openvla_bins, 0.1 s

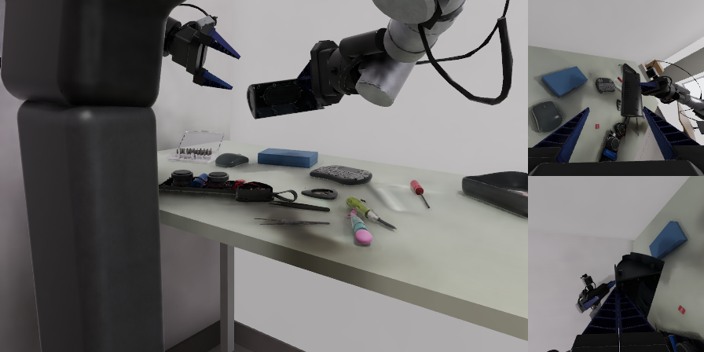R 81 -207 1023, -38 -12 92, 12 98 18, 3. L -72 -240 1103, 90 43 -2, 22 -48 -85, 103. Camera 256, 2 -97 -23

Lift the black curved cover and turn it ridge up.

129 121 127 140 121 123 0 132 128 121 117 135 123 255
